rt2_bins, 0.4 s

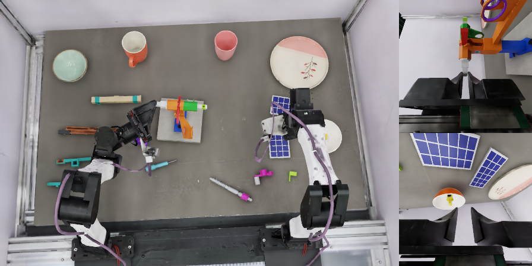R 357 -372 119, 22 -14 -97, 97 17 19, 33. L 419 112 176, 46 -89 1, 1 -1 -100, 12. Camera -14 -11 1441, 26 -1 -97, -5 -100 0

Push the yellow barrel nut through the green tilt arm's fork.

0 118 105 127 112 141 131 160 128 128 128 128 128 128 255
